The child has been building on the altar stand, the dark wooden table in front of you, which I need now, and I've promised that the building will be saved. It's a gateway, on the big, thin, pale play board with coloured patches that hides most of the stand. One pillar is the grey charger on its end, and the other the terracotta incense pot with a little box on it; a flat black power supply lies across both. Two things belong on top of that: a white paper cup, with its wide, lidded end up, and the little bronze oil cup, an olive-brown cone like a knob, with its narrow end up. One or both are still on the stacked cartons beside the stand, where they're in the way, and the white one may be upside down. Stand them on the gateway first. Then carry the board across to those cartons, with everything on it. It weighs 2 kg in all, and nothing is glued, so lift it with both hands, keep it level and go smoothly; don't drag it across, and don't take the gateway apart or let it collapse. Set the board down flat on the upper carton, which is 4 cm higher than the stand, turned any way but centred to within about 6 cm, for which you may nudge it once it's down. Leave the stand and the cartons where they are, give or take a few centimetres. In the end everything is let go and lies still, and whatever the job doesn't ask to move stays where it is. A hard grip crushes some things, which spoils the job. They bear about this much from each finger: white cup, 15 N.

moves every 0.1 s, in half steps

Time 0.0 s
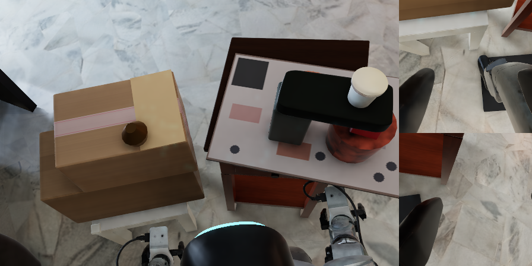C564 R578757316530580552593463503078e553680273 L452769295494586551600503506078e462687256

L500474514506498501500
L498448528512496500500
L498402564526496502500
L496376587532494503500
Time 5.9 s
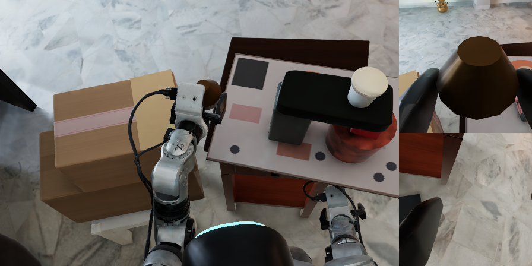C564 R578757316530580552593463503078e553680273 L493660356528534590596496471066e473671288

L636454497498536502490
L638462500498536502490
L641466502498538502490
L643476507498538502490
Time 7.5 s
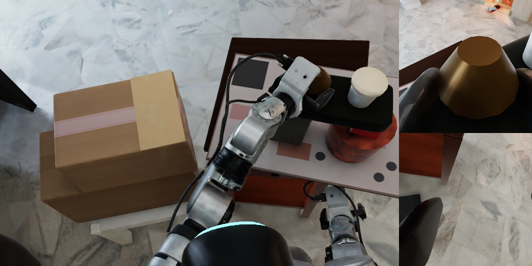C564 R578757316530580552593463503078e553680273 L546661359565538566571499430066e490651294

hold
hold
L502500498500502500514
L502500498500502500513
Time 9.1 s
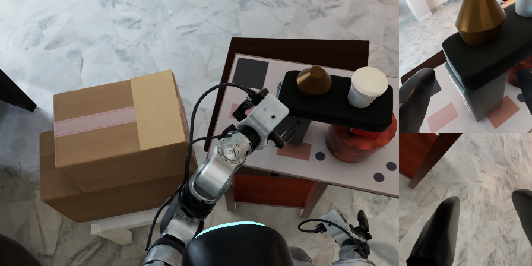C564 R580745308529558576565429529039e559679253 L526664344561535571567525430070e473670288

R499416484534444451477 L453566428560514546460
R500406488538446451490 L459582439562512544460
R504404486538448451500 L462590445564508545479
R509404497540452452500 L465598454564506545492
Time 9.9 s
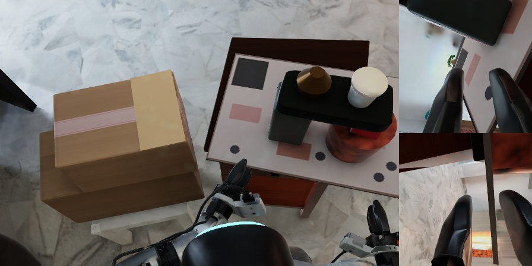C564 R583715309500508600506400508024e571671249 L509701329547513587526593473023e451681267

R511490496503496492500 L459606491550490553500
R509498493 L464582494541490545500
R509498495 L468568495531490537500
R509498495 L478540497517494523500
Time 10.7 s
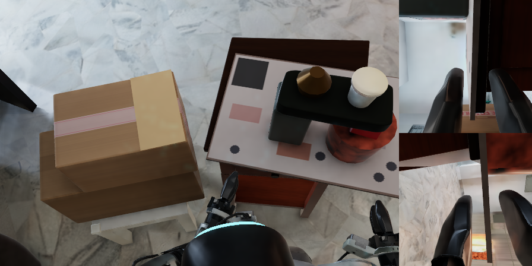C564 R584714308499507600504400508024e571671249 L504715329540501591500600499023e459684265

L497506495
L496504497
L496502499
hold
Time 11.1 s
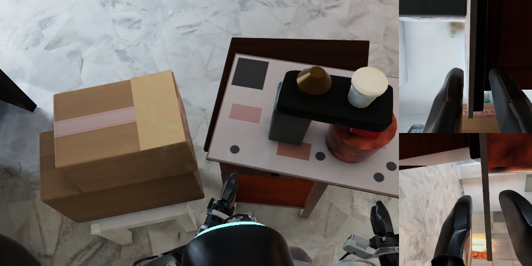C564 R584714308499508600504400508024e571671250 L503716328540501592500600498023e459684265

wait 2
R499500518 L504500511
R498500536 L509500520
R497502554 L514498527
R500500563 L514500527
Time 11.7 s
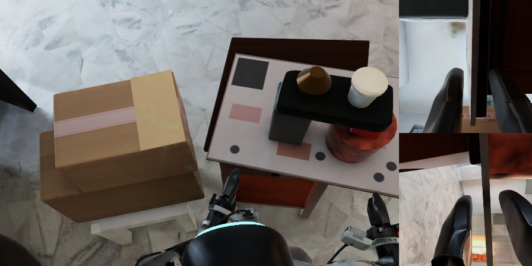C564 R583714314498508600503400508024e571671253 L505715331540501592500600499023e461684267

R504502565 L514500529
R503504567 L514502529
R503506559 L515502531
R500508549 L515502533
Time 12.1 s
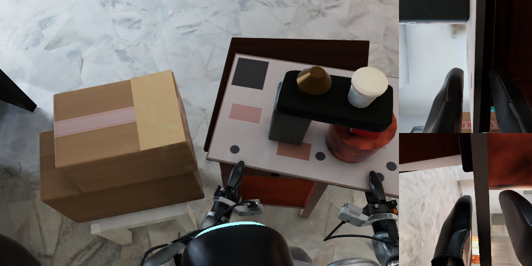C564 R583714326499507600503400507024e570673262 L508715336540501591499600500023e465683270

R498510526 L513502534
R496508510 L511502534
R494506501500498502476 L506502523
R491502503500498502476 L500502510
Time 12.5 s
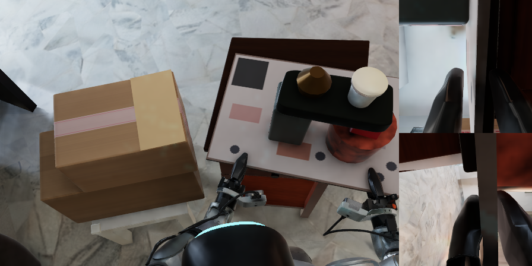C564 R584715328500507600503400507011e569674266 L510715341540501592499600499023e470682274

R493504503500498500490 L499500504
R491502505498498502490 L504496503
R493504503498498502490 L504496503
R493498503 L504492503
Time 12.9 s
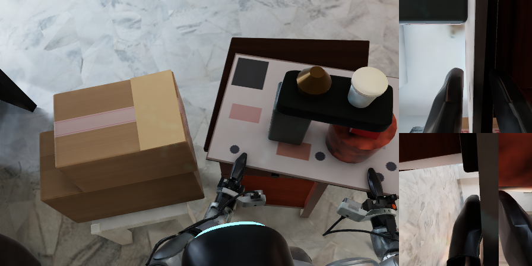C564 R584715328500507600502400507011e569674265 L510715341540502592499600499023e470682274

R493496503 L502488502498500500500
R493486503 L502482502496500499500
R495478503504498503490 L502478500494500501500
R495470505506498501490 L506476499494500501500
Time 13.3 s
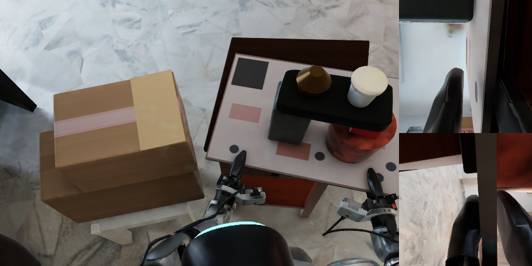C564 R583714328500510600502401510012e570673261 L509713341539505592499600495023e466682274

R499466506508498501490 L506476499494502501500
R499466506510498500490 L508476501
R501466506510500500490 L512478502
R503472507510502500490 L511482508
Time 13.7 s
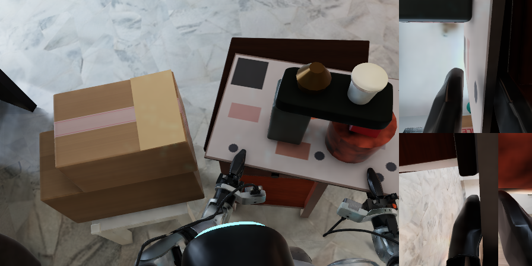C564 R583712327498511599502401511011e572672258 L509711341539508592498600492023e464682274

R505474509510502502490 L513484510
R505476509510502502490 L512488514
R507476509510502502490 L512488514
R507478509510502500490 L508488513
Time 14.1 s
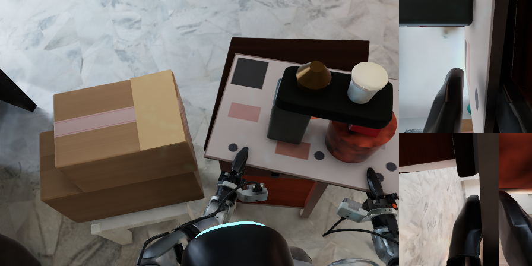C564 R582712327498511599502401511011e572671258 L510711343540508591498600492023e465681275

R507478509510502500490 L506488511
R507478507510502500490 L505490509502500498477
R507480507510502500490 L503490507502500498477
R505488507506502499492 L503486507504500499490
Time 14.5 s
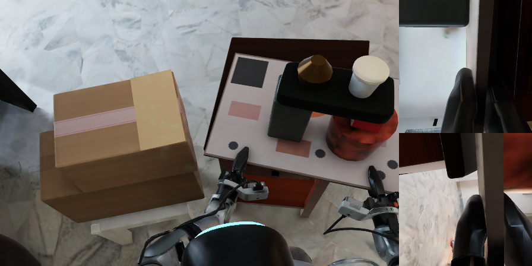C564 R583710328498507600503400507007e572671258 L511710343540507591498600493007e465681275

R504498503500502500494 L503492505500500500493
R504498503500502500494 L503492505500500500493
R504500503500502500494 L503494505500500500493
L502494502
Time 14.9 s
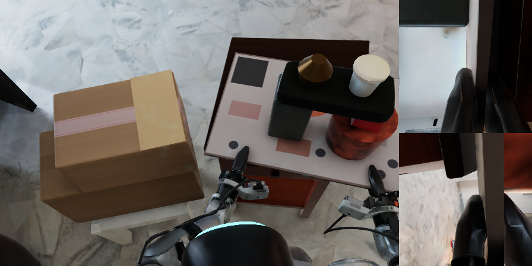C564 R583709329498507600503400507007e572671258 L511710344540508591498600492007e465681275

L502496502
hold
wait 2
R500498500502500498494 L500494500502500498493
R500494498 L500492500
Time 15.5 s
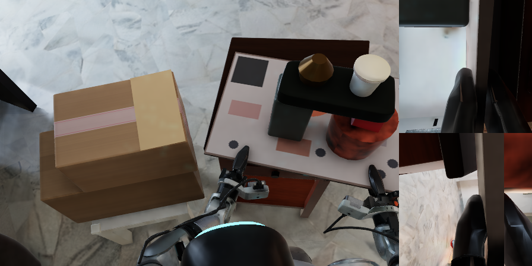C564 R583709329498507600503400507007e572671258 L511710344540508591498600492007e465681275

R500486498507500497494 L500484500507500497493
R500478500511500498494 L500478500511500496493
R502468500515500496494 L502466500515500494493
R502456500517500495494 L504456503519500495493
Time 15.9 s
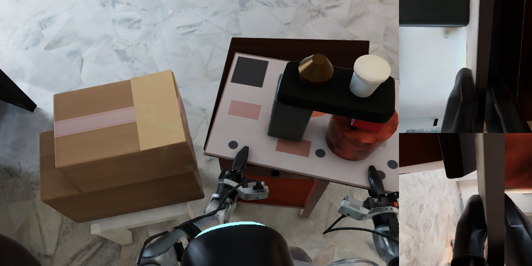C564 R583709328499507600503400507007e572671256 L511709343540508591498600492007e465681275

R502444502519500495494 L504444503519500493493
R503432507523498496494 L503432505523500494493
R502420512525498496493 L503418507524500492494
R504410515525498496493 L505408509526500492494
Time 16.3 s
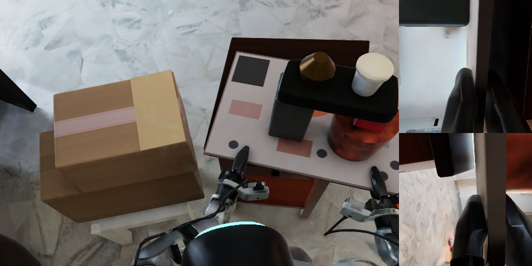C564 R583705326499505600501400505008e574669252 L511706342540507591498600493007e462681274

R502410514523498498493 L504410511523500494494
R504414515521498497493 L504410511521500493493
R502422514521498497493 L502420511521500493493
R502430514521498497493 L500428510521500493493
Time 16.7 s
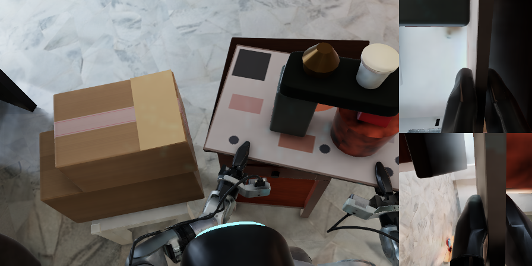C564 R583699327499505600501400505008e575666249 L511700343540507591498600493007e460680275

R502442514521498497493 L502440511521500493493
R502448512521498497493 L503446509523500494493
R502452512521498497493 L503450509523500494493
R502454512521498497493 L503450509521500493493
R502454512519498497493 L503450509521500493493
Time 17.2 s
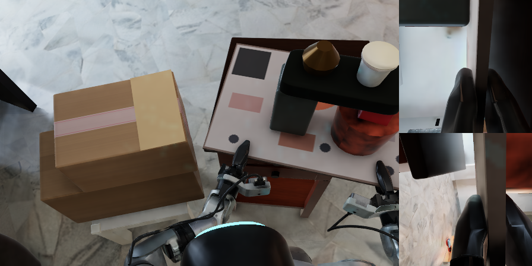C564 R583697327499505600502400505008e576665248 L511698343540507591499600493007e459680275

R502454512519498497493 L503450509521500493493
R502458511519498497493 L501454506521500495493
R501472506512500498493 L501468504515502496493
R500490502 L500486502507500497493
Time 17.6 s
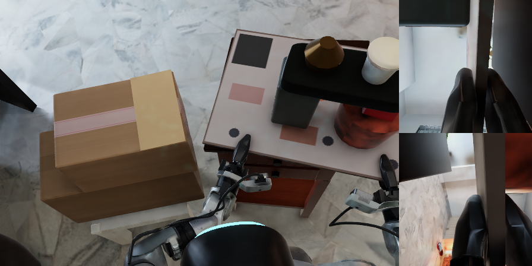C564 R583691328499495600500400495008e576665248 L511692344540497592501600503007e459679276

hold
R500506498
R500506498
R496506501 L496502499
R491504505498498500493 L490502500
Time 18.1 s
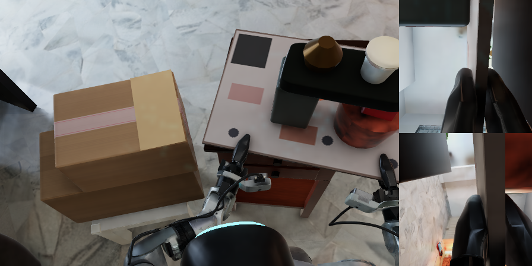C564 R583691329498496600500400496008e576665249 L511693344540498592501600502007e459679276

R479504515500494500493 L477500504500496500493
R470502524500492500493 L467498505500492500493
R455502531500490500493 L450498506500488500493
R446504536498488500493 L442498507500488500493
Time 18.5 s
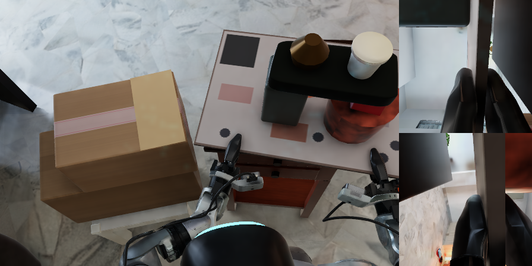C564 R577692333493496600500400496008e576667251 L505693345536497593501600502007e456679274

R433502542500486500493 L428498507500484500493
R424502545500484500493 L422496506500484500493
R412500547500482500493 L413496502500482500493
R405500548500480500493 L405496499500480498493
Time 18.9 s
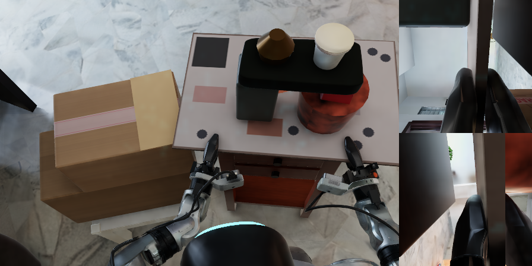C564 R564692341483497599501400497008e573670257 L491693345526498596500600502007e450678270

R395498546502478498493 L400496494502478498493
R390498545502478500493 L396494492502478498493
R382498542502476500493 L391492485502476500493
R376498539502476500493 L386492480500476500493
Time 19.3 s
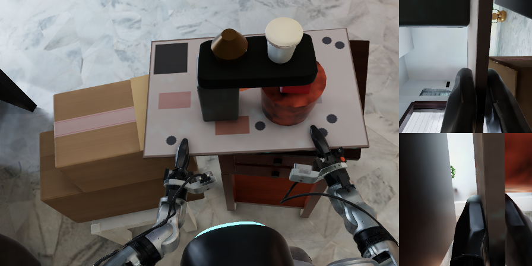C564 R545692348470497595502400497008e568674264 L472693342513498599500600502007e443676264

R372498530502476500493 L385492474502474500493
R368494526502476498493 L383492469502476498493
R367492519502474498493 L384492463502474498493
R364492517504474501493 L383490459502474500493
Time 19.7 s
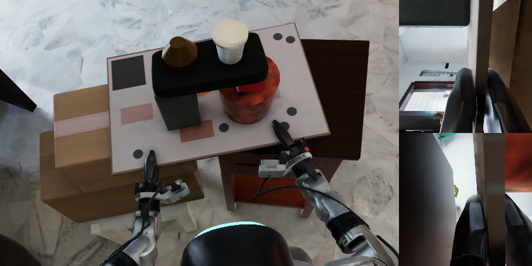C564 R524693352457498590502400498008e561677272 L453694336498499600501600501007e436672255

R367492507504474501493 L388488454504474501493
R368490503504474501493 L390488452504476501493
R373490496504476501493 L395490449504476501493
R374492492504476501493 L397492447504476503493
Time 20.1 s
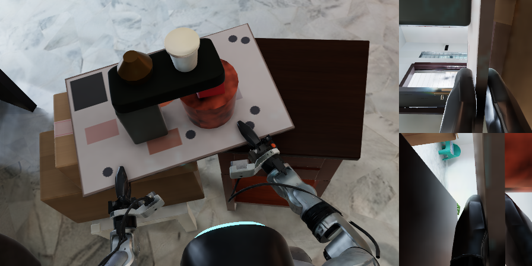C564 R504694353445498583502400499008e552678278 L436694326484499599501600502008e433667246

R383498487506478501493 L405498446502478502493
R387502484506478499493 L409504445501478504493
R398504480506480501493 L419508449501482504493
R406506479506482499493 L425514450501482504493
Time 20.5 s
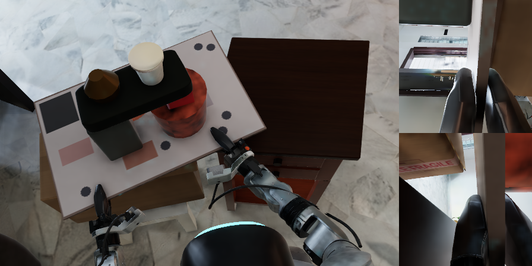C564 R489697350437498577503400500008e544678282 L424697317474499596502600502008e432665241

R418508481506484501493 L434516457501484506493
R426510482506484499493 L442516460501486506492
R442508485506486499493 L452516470501490506492
R452508484506488499493 L459516475499492504492
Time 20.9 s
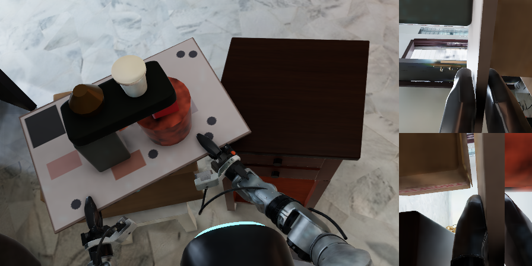C564 R482701349433498574503400500007e536677285 L418701312468497595502600503008e433666240

R462506486506490501493 L468516483499494506492
R469502489506492499493 L474516488497494506492
R471498491506492499493 L477514490497496508492
R469494493506492499493 L475510490497494508492
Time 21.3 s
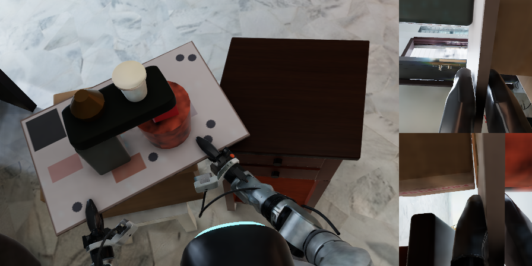C564 R481704348433498574503400499007e532675287 L418704311468496595502600505008e434668240

R471496493504492499493 L475512490493496505492
R471498491501492496494 L476514488491496505492
R471502489497492495494 L476520488488496502492
R469504489495490495494 L476524486486494502492
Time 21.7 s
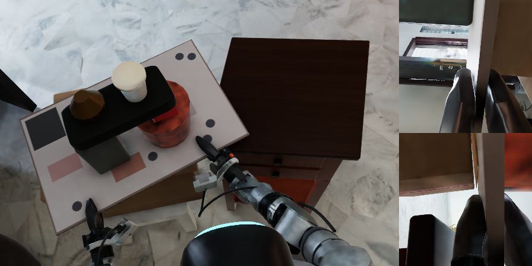C564 R481704349434497575503400499007e530674288 L417704312468495595502600505008e435669241

R470506487495490495494 L476524486484494501492
R472508487493490493494 L476524484482496501492
R472506487495490495494 L476522484484496501492
R470504485495490495494 L478522484484496501492
